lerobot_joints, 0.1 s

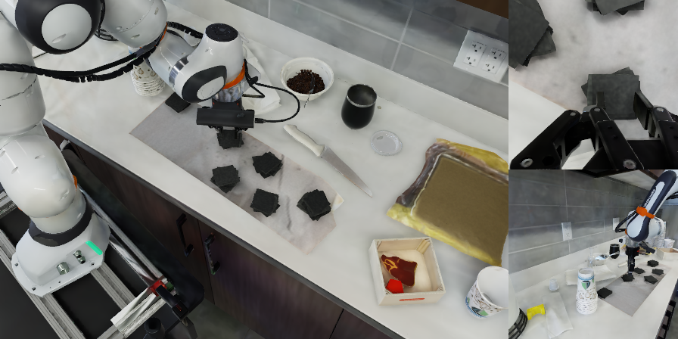R joints -7 10 2 -146 -1 156 -45, 456 -34 42, 1 0 -100, -66 75 0, 32. Camera -50 -661 1043, 39 41 -82, 72 -69 0
{"j1.pos": -7.1, "j2.pos": 10.1, "j3.pos": 2.3, "j4.pos": -145.9, "j5.pos": -1.4, "j6.pos": 156.4, "j7.pos": -45.0, "grip.pos": 38}

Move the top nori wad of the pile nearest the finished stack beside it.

{"j1.pos": -7.1, "j2.pos": 11.3, "j3.pos": 2.1, "j4.pos": -145.7, "j5.pos": -1.7, "j6.pos": 157.4, "j7.pos": -45.0, "grip.pos": 38}
